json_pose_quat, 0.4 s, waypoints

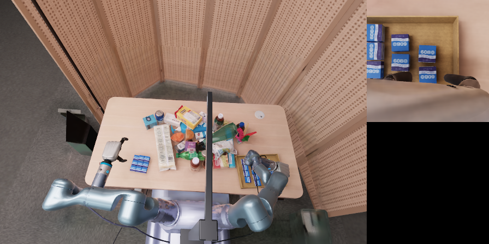R 333 -525 67, 41 5 -91, 12 -99 0, 50, tips -29 89 117, -46 134 134, -46 75 91, -54 66 71, -70 68 55. L 311 380 268, 35 -47 -81, 93 4 37, 100, tips -2 67 138, 8 157 138, 18 75 88, 38 80 89, 57 85 83. Camera -96 35 1308, 51 3 -86, 7 -100 1
{"right": {"position": [0.333, -0.525, 0.067], "rotation": [0.012, -0.976, -0.061, -0.208], "gripper": 0.050, "thumb": [-0.029, 0.089, 0.117], "index": [-0.046, 0.134, 0.134], "middle": [-0.046, 0.075, 0.091], "ring": [-0.054, 0.066, 0.071], "little": [-0.070, 0.068, 0.055]}, "left": {"position": [0.311, 0.380, 0.268], "rotation": [0.306, 0.690, 0.655, -0.039], "gripper": 0.100, "thumb": [-0.002, 0.067, 0.138], "index": [0.008, 0.157, 0.138], "middle": [0.018, 0.075, 0.088], "ring": [0.038, 0.080, 0.089], "little": [0.057, 0.085, 0.083]}}

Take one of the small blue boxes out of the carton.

{"right": {"position": [0.334, -0.528, 0.014], "rotation": [0.013, -0.976, -0.060, -0.207], "gripper": 0.047}}
